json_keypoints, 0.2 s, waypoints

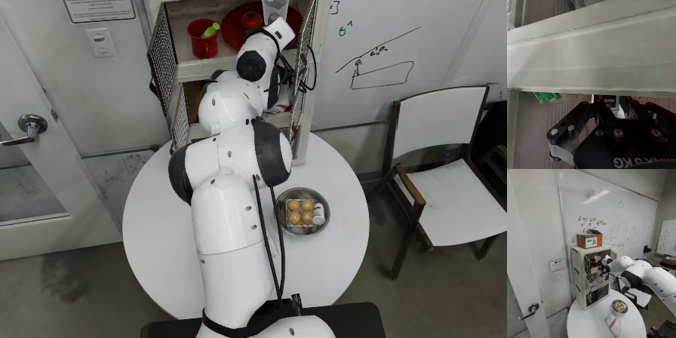R 918 -131 592, 88 -29 -39, 30 95 -3, 32. Camera -118 18 1389, 56 -5 -83, -9 -100 0
{"arm": {"points": [813.0, -96.4, 638.8, 910.4, -155.7, 593.1, 926.1, -105.8, 591.6]}}

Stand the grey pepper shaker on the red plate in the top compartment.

{"arm": {"points": [817.2, -101.3, 632.7, 919.5, -144.2, 585.8, 925.5, -125.1, 585.6]}}
